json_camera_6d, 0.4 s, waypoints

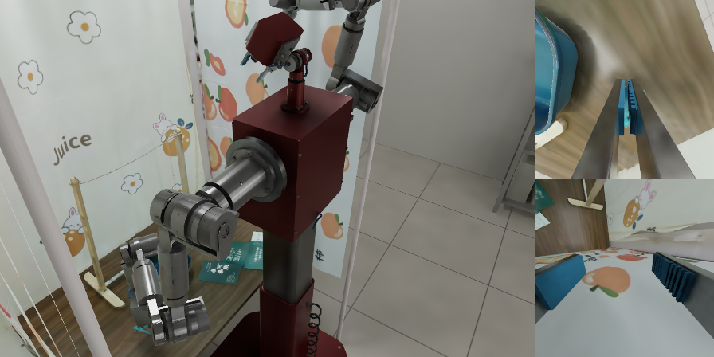R -55 -381 1423, -48 50 72, -66 -74 7, 74. L -353 437 1227, 6 81 58, 26 54 -80, 4. Camera 1142, 0 -82 -58
{"right": {"position": [-0.055, -0.381, 1.423], "rotation": [-0.575, 0.445, -0.686, -0.663, -0.745, 0.073], "gripper": 0.074}, "left": {"position": [-0.353, 0.437, 1.227], "rotation": [0.962, -0.204, 0.181, 0.265, 0.545, -0.796], "gripper": 0.004}}

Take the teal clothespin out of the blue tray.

{"right": {"position": [-0.055, -0.380, 1.423], "rotation": [-0.575, 0.445, -0.687, -0.664, -0.744, 0.074], "gripper": 0.074}, "left": {"position": [-0.353, 0.454, 1.217], "rotation": [0.995, -0.095, 0.006, 0.060, 0.575, -0.816], "gripper": 0.000}}
